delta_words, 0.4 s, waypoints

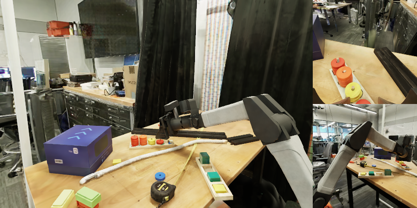R 12 340 767, -81 31 49, 51 -3 86, 51. Camera 393, -1 23 97, 100 2 0

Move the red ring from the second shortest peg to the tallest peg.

R down 28 tipnear 2 tipright 1 close 1
